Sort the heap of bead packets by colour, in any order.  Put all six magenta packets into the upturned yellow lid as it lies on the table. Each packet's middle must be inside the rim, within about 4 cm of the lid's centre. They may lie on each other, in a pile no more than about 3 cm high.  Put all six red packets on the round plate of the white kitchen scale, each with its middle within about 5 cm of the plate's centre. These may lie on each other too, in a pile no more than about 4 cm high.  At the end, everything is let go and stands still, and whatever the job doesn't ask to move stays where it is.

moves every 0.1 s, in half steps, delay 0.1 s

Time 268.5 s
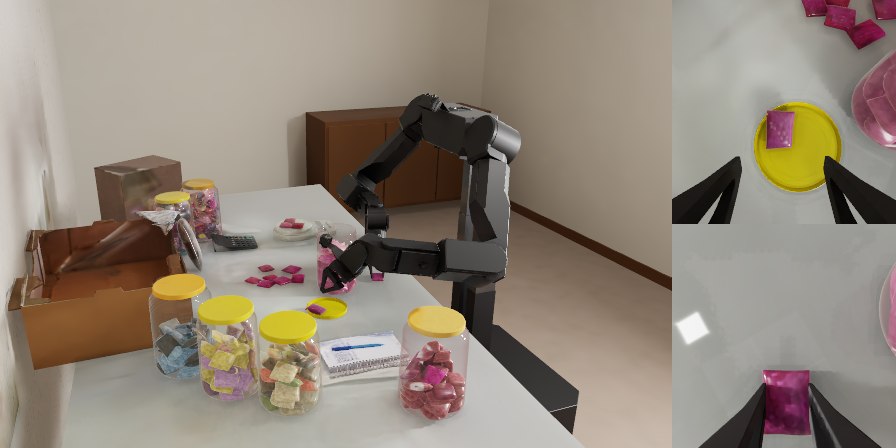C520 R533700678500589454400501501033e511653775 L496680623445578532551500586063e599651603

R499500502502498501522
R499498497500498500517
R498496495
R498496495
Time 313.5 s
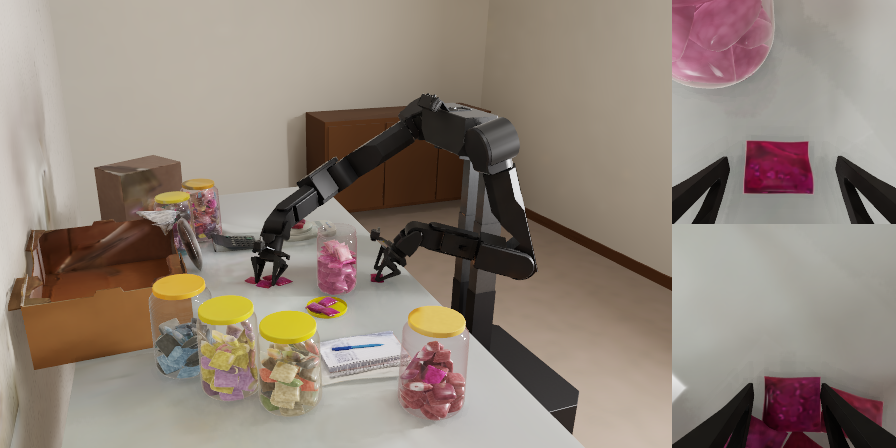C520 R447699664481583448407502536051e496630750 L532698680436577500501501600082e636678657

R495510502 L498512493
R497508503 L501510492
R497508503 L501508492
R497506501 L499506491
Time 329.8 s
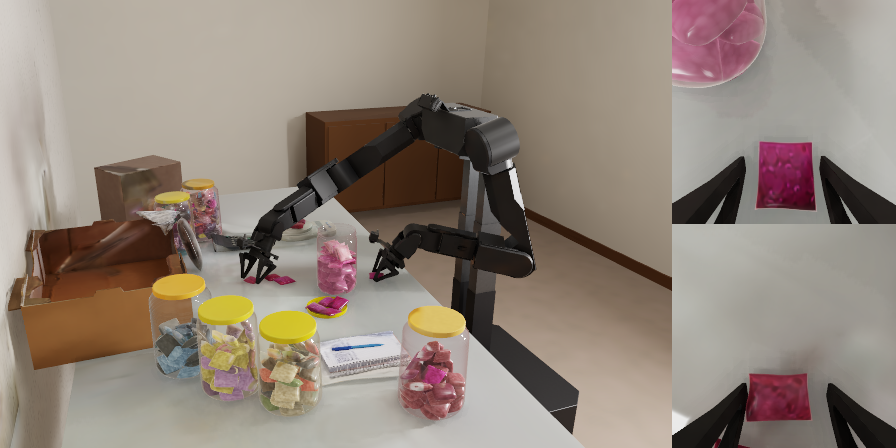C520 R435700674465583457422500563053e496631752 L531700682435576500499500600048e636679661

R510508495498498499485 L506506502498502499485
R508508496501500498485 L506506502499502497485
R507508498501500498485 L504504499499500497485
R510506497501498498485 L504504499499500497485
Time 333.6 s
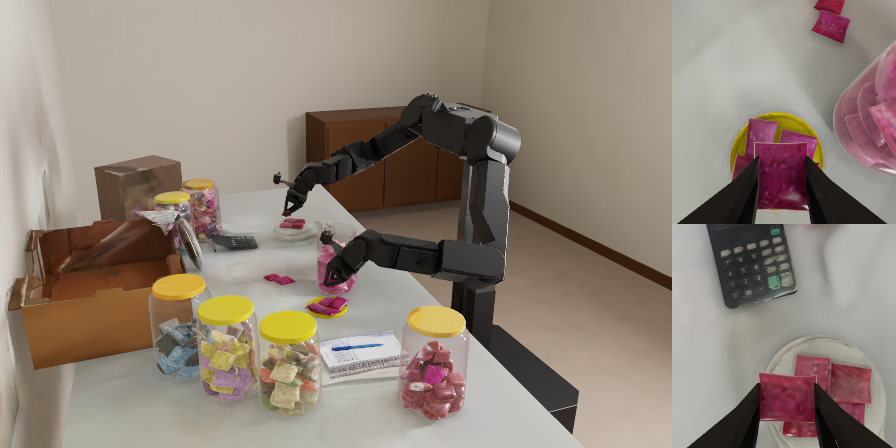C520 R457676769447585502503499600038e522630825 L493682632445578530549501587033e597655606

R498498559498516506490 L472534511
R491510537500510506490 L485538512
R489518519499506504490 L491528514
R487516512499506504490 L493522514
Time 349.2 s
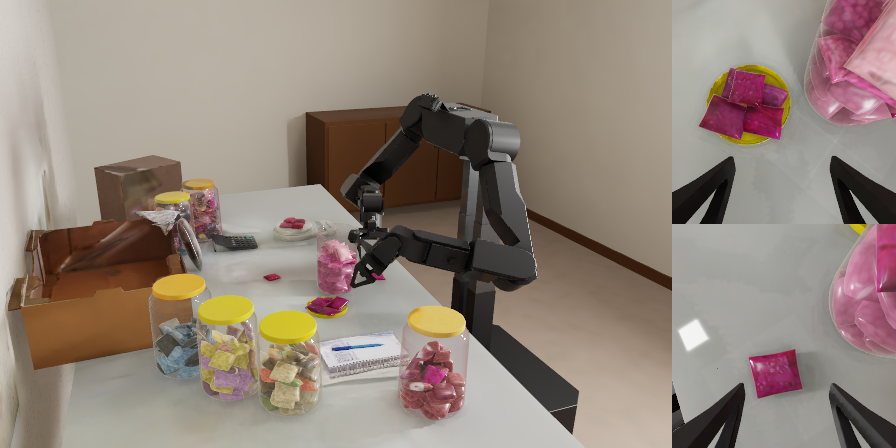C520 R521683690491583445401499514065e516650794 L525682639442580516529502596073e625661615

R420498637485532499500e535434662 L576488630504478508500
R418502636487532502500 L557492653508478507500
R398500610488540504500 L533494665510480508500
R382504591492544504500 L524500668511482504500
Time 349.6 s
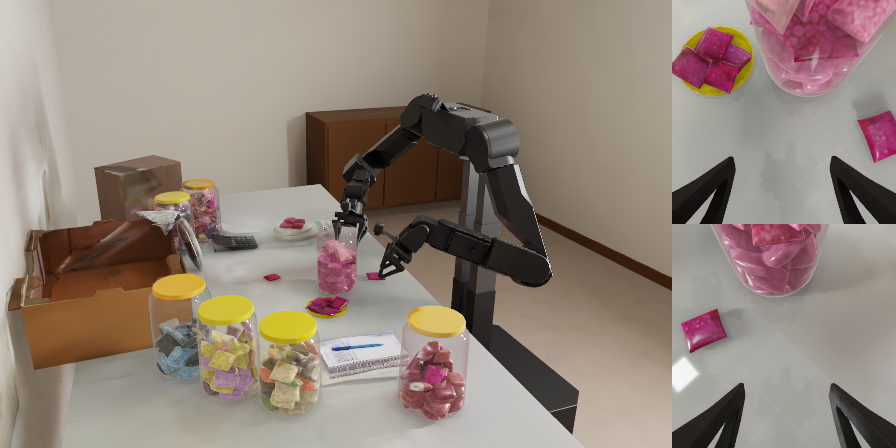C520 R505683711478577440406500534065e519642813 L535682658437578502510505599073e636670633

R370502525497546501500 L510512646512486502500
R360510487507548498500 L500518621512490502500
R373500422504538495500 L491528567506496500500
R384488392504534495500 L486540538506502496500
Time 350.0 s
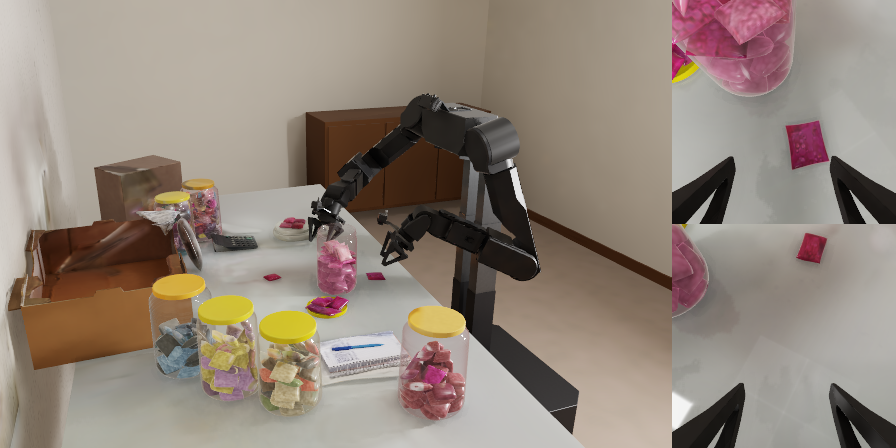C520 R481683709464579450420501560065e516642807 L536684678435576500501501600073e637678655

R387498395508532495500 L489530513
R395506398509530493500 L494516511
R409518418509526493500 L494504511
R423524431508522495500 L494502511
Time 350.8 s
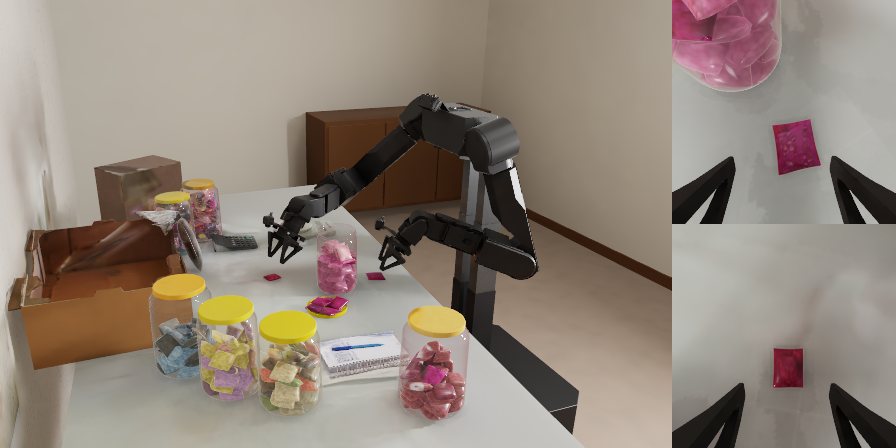C520 R454687682456584466439500579065e503645769 L535688679437577500502501600073e636678657

R502506501 L498498506
L499500504
hold
hold
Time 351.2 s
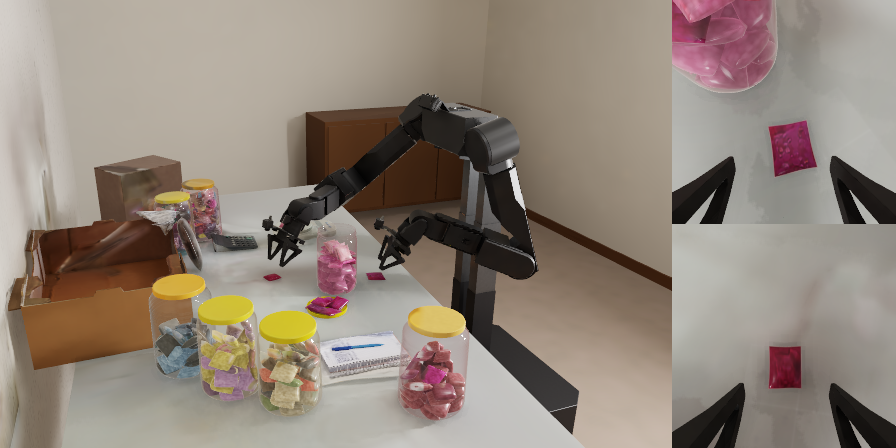C520 R454688682457584466439500579065e503645769 L535688680437577501502500600073e636678659

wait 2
R494514498 L494514504500490500500
R489530494 L487528506500482500500
R491538490501498498500 L490538516501480498500
R497538486 L499542515499480496500
R496534492 L506540513500486494500
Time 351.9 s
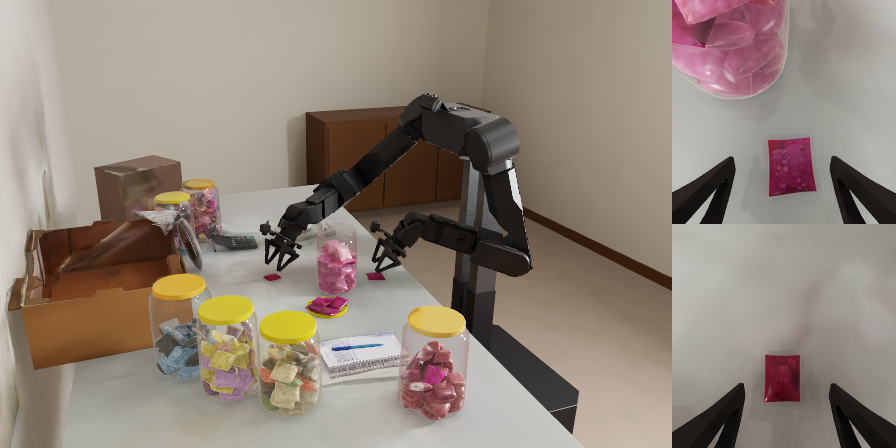C520 R451693681456583465438500578065e503645767 L531693681435576492487499599073e634679666

R499532496 L505536510499494496500
R502528494 L503528499
R505528493 L505526498
R507524494 L505520498e497500484
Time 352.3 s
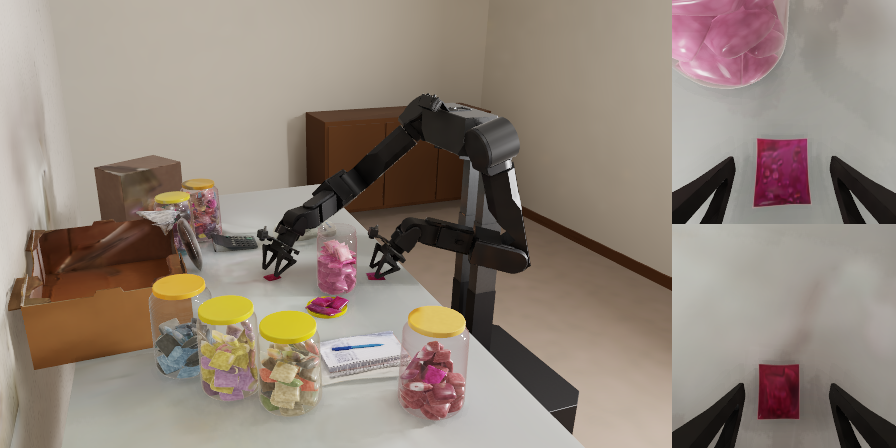C520 R449697680456583466438500579065e504645765 L530697682436576490484499599073e634680669

R508522495 L505518498e497500480
R508518495 L504516499
R510518495 L504514489
R510516495 L506512489
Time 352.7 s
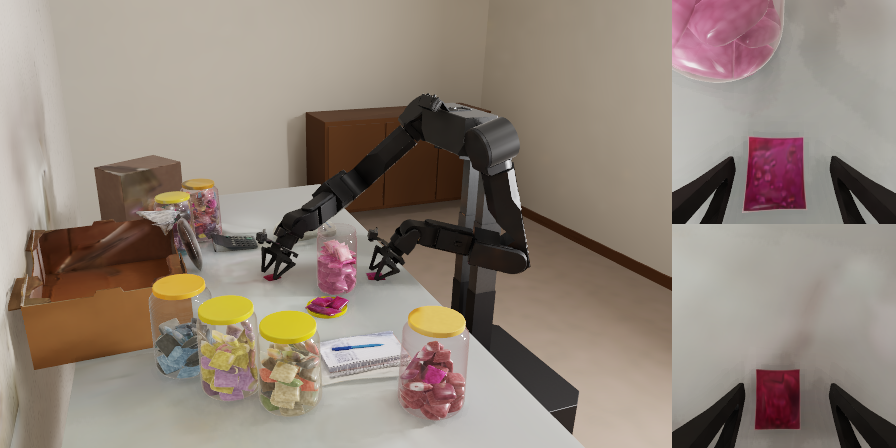C520 R449698680456583466438500579065e504646764 L530699683436577491484499599073e634680669

R512516496 L506510489
R513514494 L506508489
R513512494 L506508489
R512514496 L506510489
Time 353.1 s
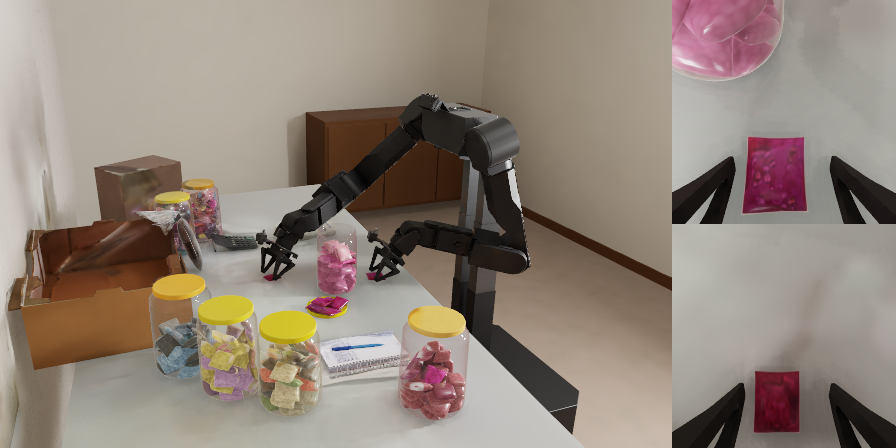C520 R449698680456583466438500579065e504646764 L530699683436576491484499599073e634680668

R511516498 L506512489e498500476
R509516499501500498492 L505510491499500497492e497500480
R504510501501500498492 L505508493497502497492
R504506499501500498485 L504508495499500497485
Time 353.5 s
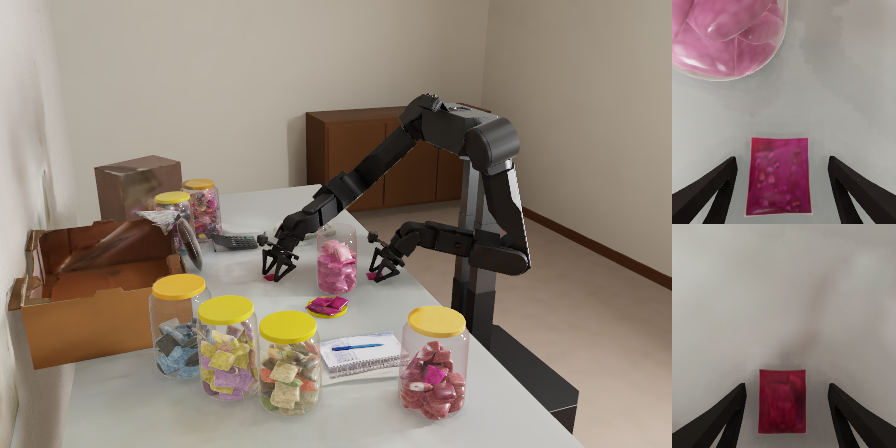C520 R449700680456583466439500579056e504646764 L530700682436576490483499599063e634680666

R505506498501500498485 L506508496499500497485
R507506498501500498485 L506508496499500497485
R507506498501498498485 L505508498499500497485
R507506498501498498485 L505506498499500497485
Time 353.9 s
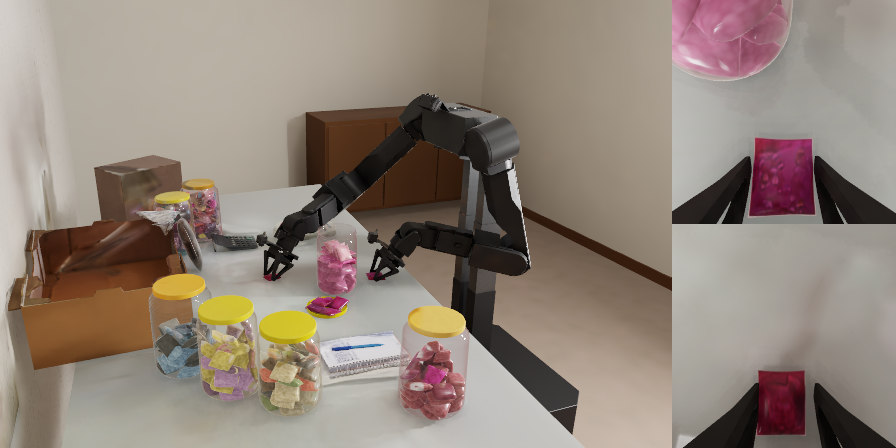C520 R449700680456583466438500579035e504646764 L530700681436576489483500599042e633680666

R505506498500500500485 L503506499499500497485
R505506498500500500485 L503504499499500497485
R507506498501500498485 L503504499498500499485
R507506498501498498492 L503504499498500499492
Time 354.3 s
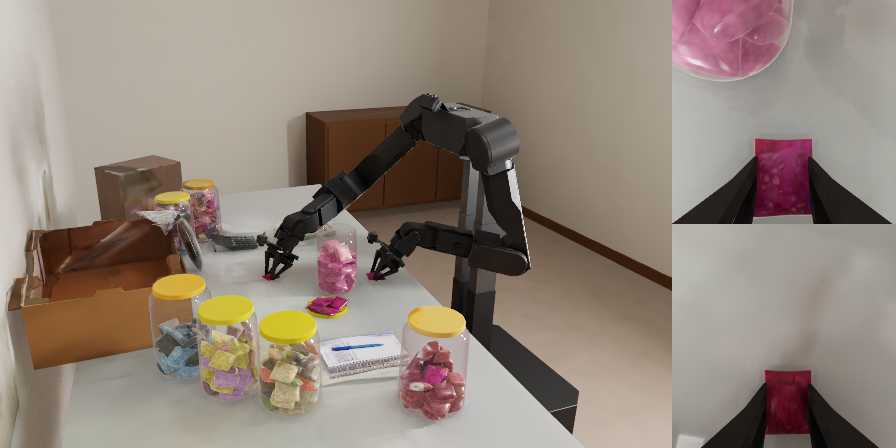C520 R449700680456583466439500579029e504646763 L530700681436576490483500599036e633680666

R507506498500498500492 L503504499498500499492
R507506498500500500492 L503504499500500500492
R507506498 L504506501
R507506498 L504504499
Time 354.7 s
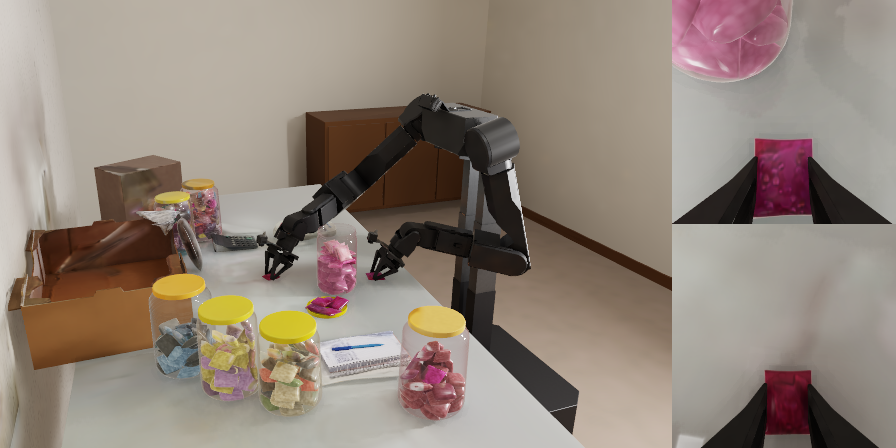C520 R449700680456583466439500579029e504646763 L530700682436576489484500599036e633680666

R507506498 L504504499
R507506498 L504504499
R507506498 L504504499
R507506498 L504504499
R507506498 L504504499
R507506498 L504504499
R507506498 L504504499
R507506498 L503504499
R507506498 L503504499
R507506498 L503504499
R507472498 L503474499
R507438498 L503444499
R503404533499506502490 L503410475501506504490
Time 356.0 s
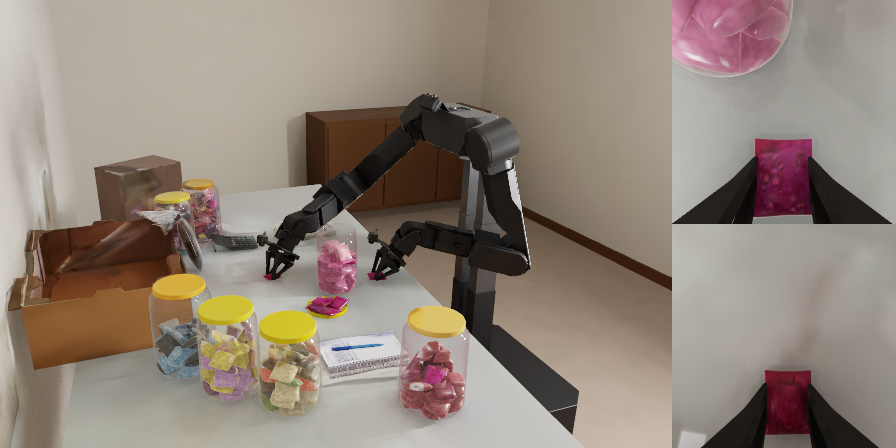C520 R454697679461586468439502579029e504645767 L533699681442581490485501599036e634679662

R489380571495514507490 L496378452502512511490
R481396623496524511490 L498388401500518517490
R485420646497530514490 L494410364498520523490
R503446648498530510490 L506438338491520518490
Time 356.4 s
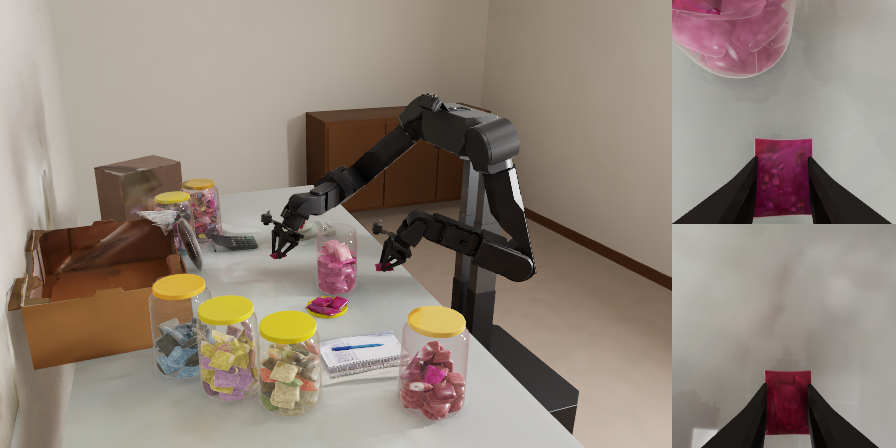C520 R454683701454585475454501589029e506644782 L538688666441581504502496600036e637672642

R513462650498530506490 L504448348493524514490
R507452650497530508490 L469450359493528514490
R502446652498532510490 L437454362493530514490
R502448652500532511490 L393460384493528512490
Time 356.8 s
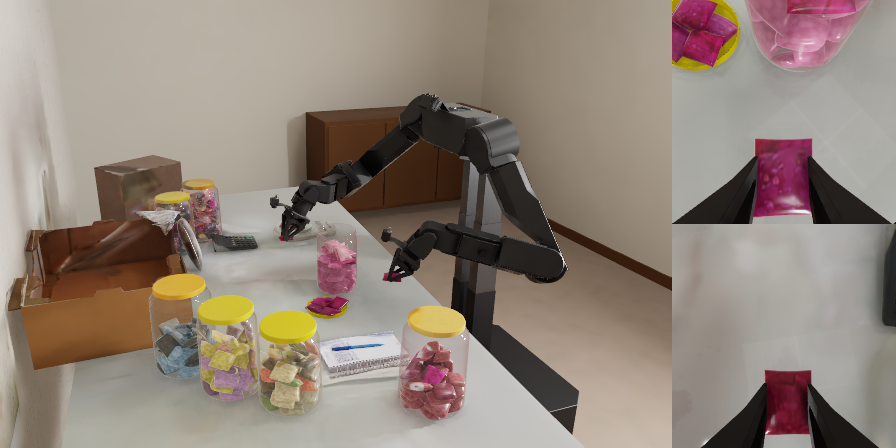C520 R458681725451586485472501596029e512643799 L537685646441579518524496597036e637659616

R507452650499532508490 L374468407493526508490
R508452654501532509490 L359472442499524508490
R508452654501532509490e545444604 L367484468500524506490
R506458641502528507490e546444591 L383494481502520505490
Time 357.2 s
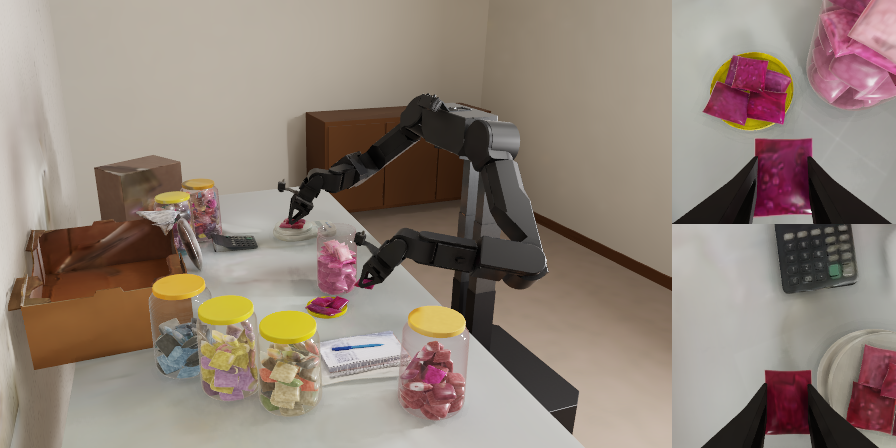C520 R462677753449586496494501600029e520638817 L515682629444579524541502591036e619651603

R504460629501526509490 L393494495504518506490
R503476603499522508490 L420508509505514504490
R502488588502518507490 L439516514504510506490
R495502554502512505490 L463520519504508506490
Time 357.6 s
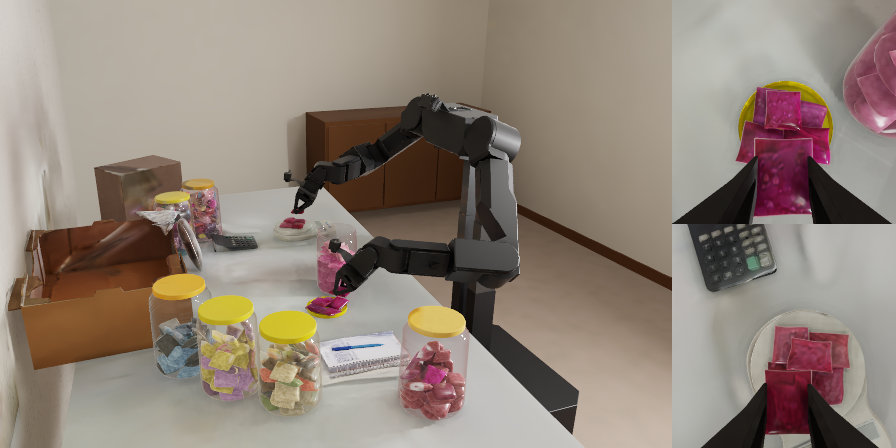C520 R465677772448585504508500600029e529634829 L501686625446579530549500587035e605650601

R491512531502506507490 L475522523502504505490
R488516517500504506490 L478512524502504507490
R491520512 L478504530504506508490
R490512505 L483504530502506505490
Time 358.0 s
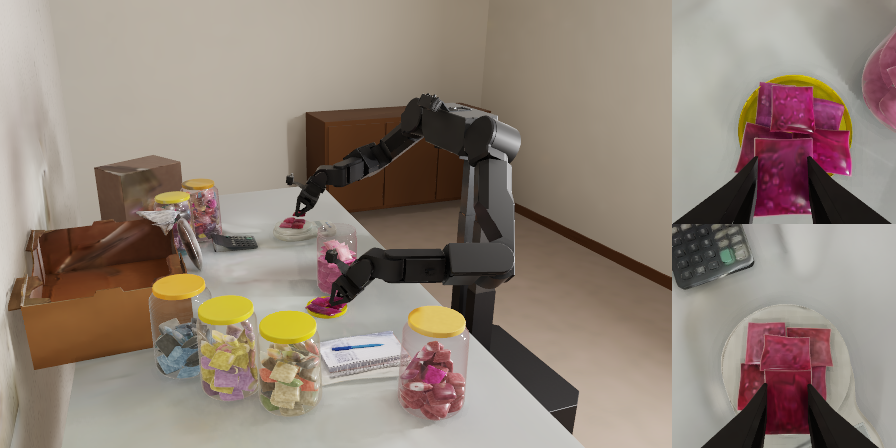C520 R465683775447585505510500600029e533636830 L500693624446579530549500587035e603651602

R487504506 L483502530502504505490
R486500510 L480498531502506507490
R486498508 L481494534502506507490
R489496507 L480492531502506507490
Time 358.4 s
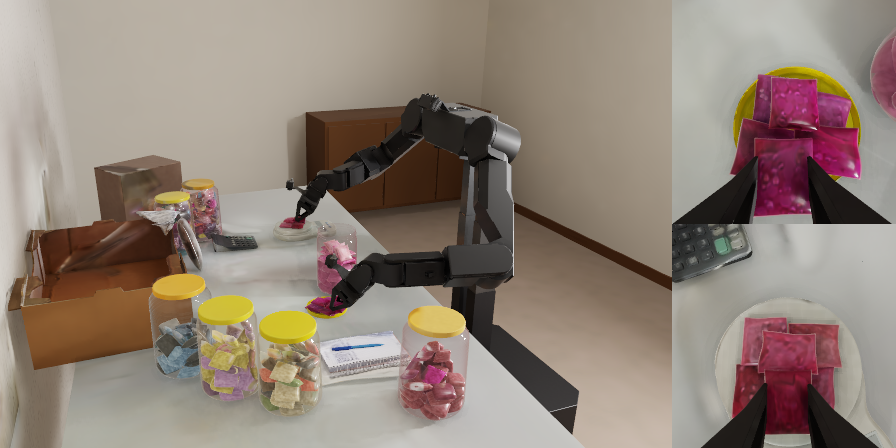C520 R465686775447585505510500599029e534638829 L500695624446579530549500587035e602651602

R489494507 L482492532502506505490
R487490506 L482492532502506505490
R486486508 L482490532502506505490
R487486506 L482488532502506505490
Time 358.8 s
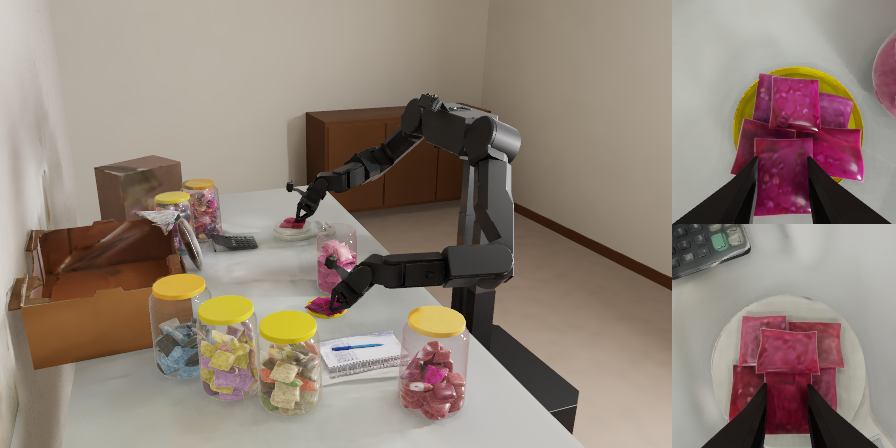C520 R465687775447585505510500599029e534639829 L500696624446579530549500587035e602652602

R489486507 L482488532502506505490
R487486506 L482488532502504505490
R489486507 L482488532502504505490
R490486505 L485488529502506505490
R492488504 L491488520501504504490
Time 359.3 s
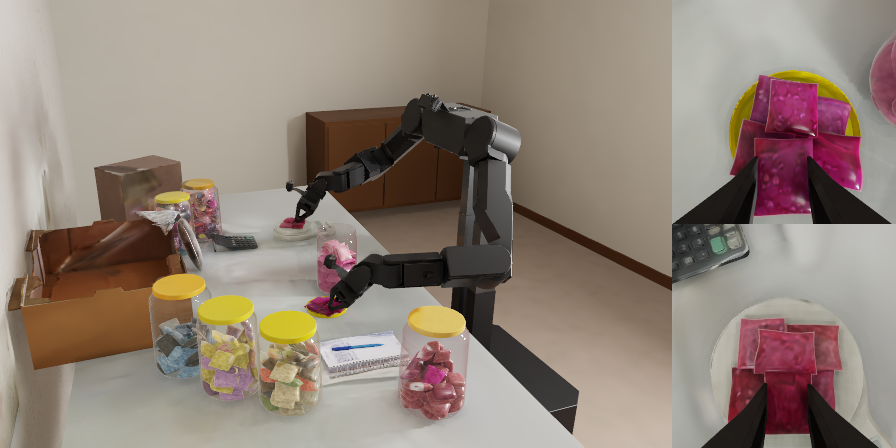C520 R465686776446584505511500599029e534638829 L499696627446578532550500587035e601652603

R493490502 L495490509
R495492502 L497490503
R497494503 L496492501
R497494501 L496494499
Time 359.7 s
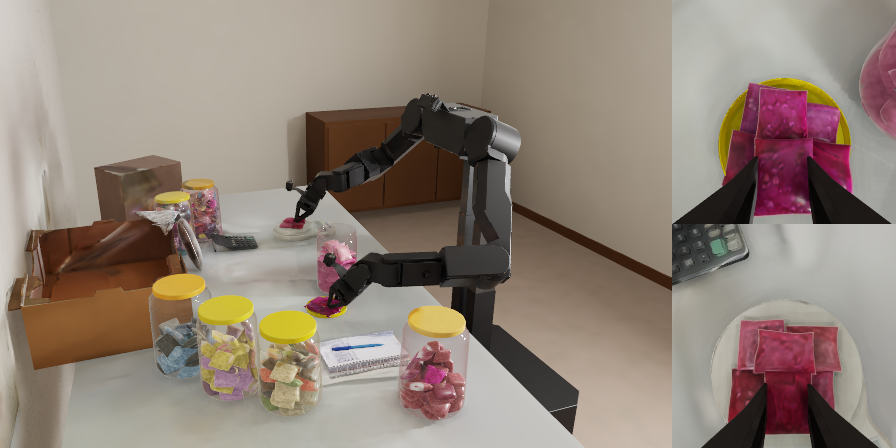C520 R464686776446584505511500599029e534638829 L499696628446578532551500586035e601652603

R497496501 L499496497
R497496501
R497496501
R497496501 L499498497
R497496501
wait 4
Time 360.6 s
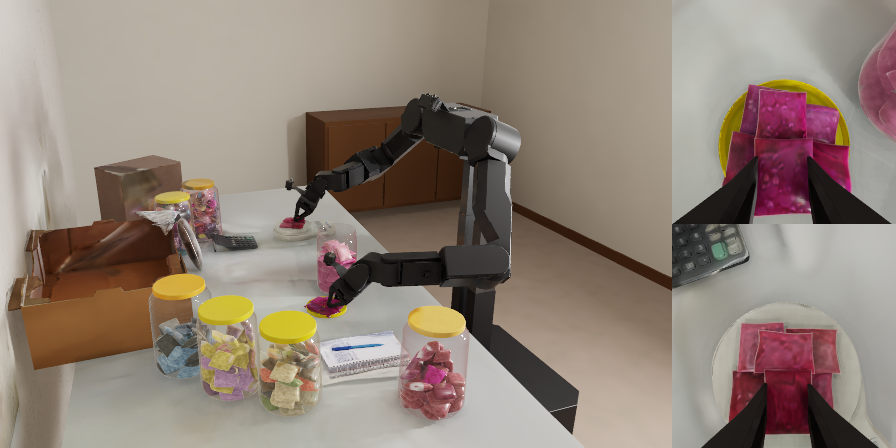C520 R464686776446584506511501599029e534638829 L499695628446578532551500586035e601652603

hold
R500502500500500500522 L500500500500500500523
R500500500500500500522 L500500500500500500523
R500500500500498500516 L500500500500500500517
hold
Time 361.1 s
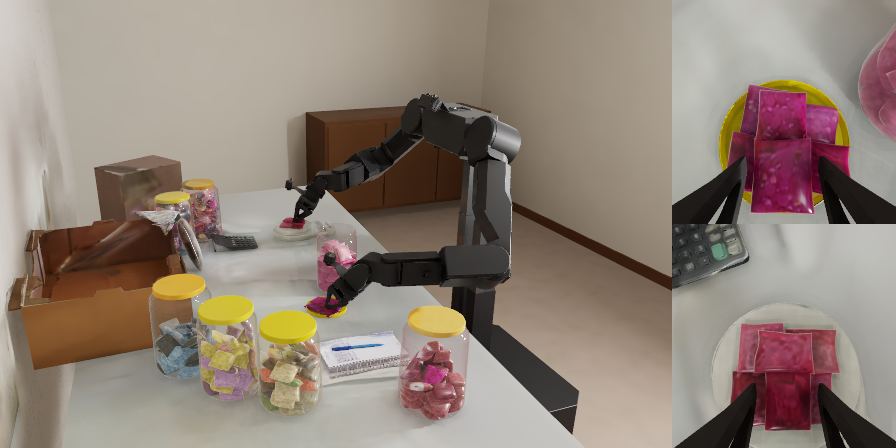C520 R464685776446584506511500599048e534638829 L499695628445578532551500586056e601652603

hold
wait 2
R502482501 L501480498
R502462501 L500460500
R508430496501500503515 L507428494501500503507
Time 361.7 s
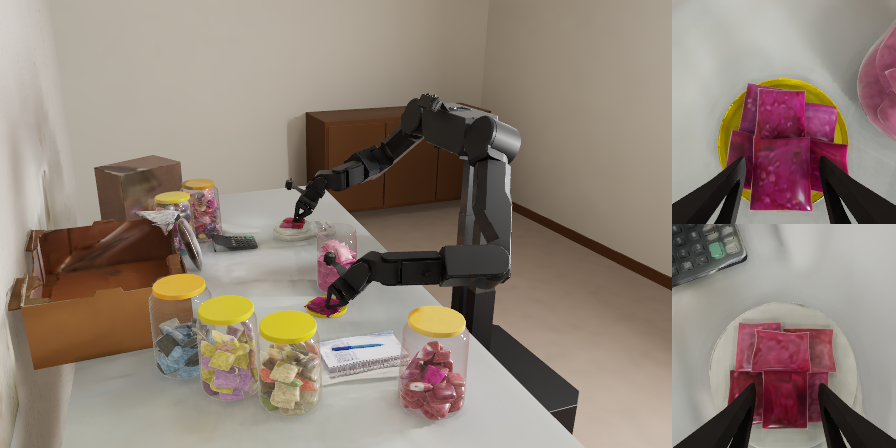C520 R464683777447585506512500599048e533636831 L499694630447579532551500586056e601652603

R516408491501498504515 L513404481501500504507
R538428484501494504509 L528416459498498506505
R552454485501494504500 L542442449496498505500
R552480481500494500500 L542470460
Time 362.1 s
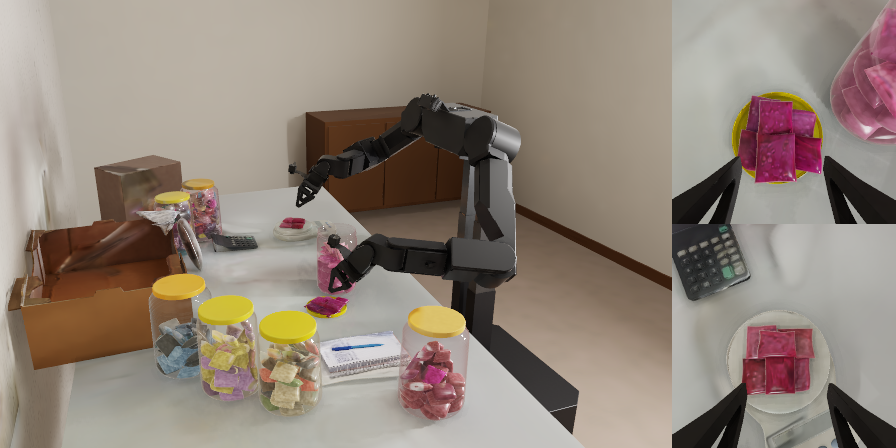C520 R471669777446584507513501599062e531629833 L504679626445577532552501586063e606648599

R540486485 L539486469
R522496491 L521490482
R510498495 L510490484
R505502498 L505494487
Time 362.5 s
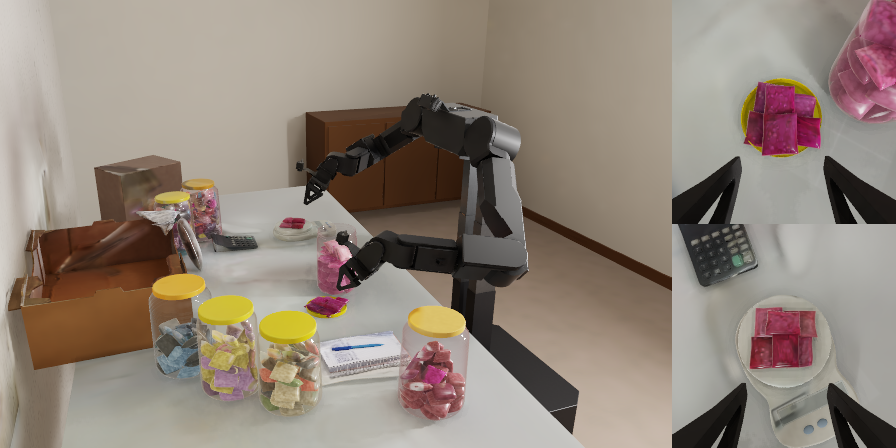C520 R474668775446584506512501599062e531627834 L507678624446578532552501586063e609646597

R504500499 L505494487
R504500499 L504496489
R504500499 L504498495
hold
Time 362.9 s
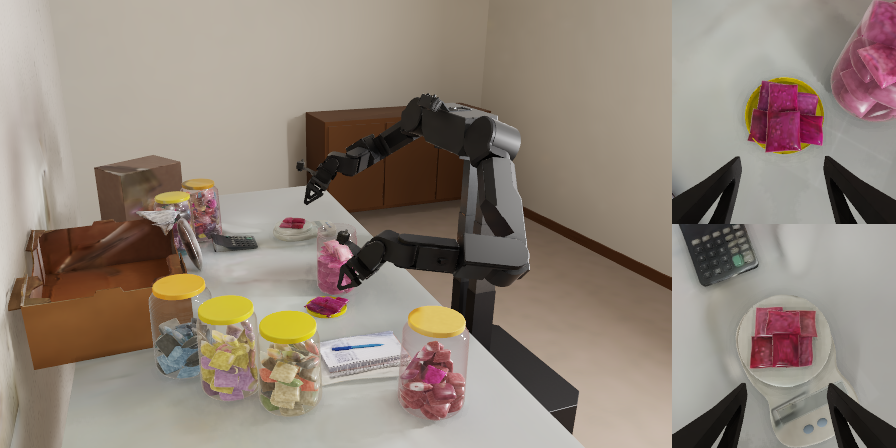C520 R474668775446584506511500599062e531627834 L508678623445578532551501586063e610645597

hold
hold
hold
hold
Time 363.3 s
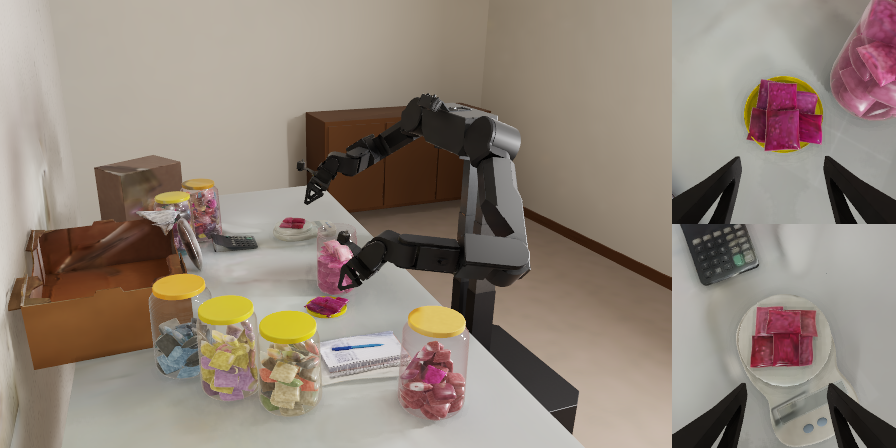C520 R475668775446584506511500599062e531627834 L508678623446578532551501586063e610645597

hold
hold
hold
hold
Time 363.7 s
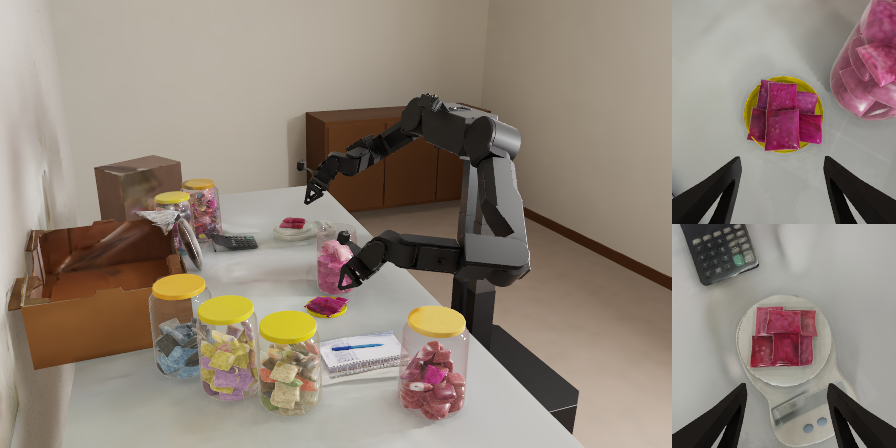C520 R475668775446584506511500599062e531627834 L508678623446578532551501586063e610645597

hold
hold
hold
hold
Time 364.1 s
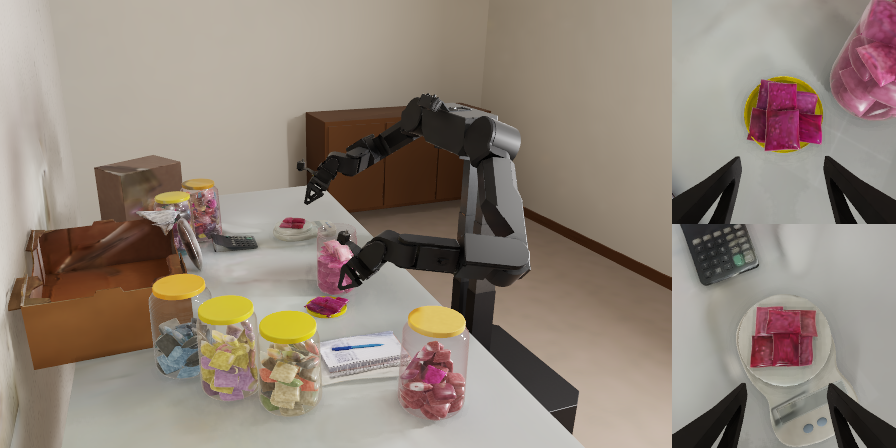C520 R475668775446584506511500599062e531627834 L508678623446578532551501586063e610645597

hold
hold
hold
hold
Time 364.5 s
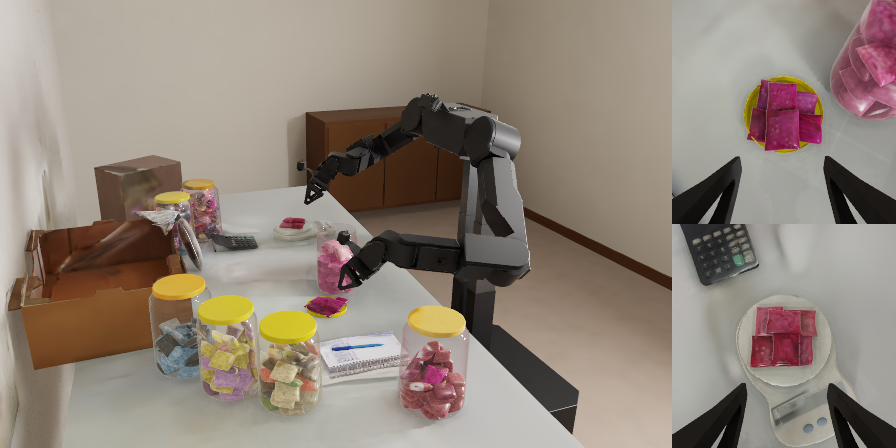C520 R475668775446584506511500599062e531627834 L508678623446578532551501586063e610645597

done
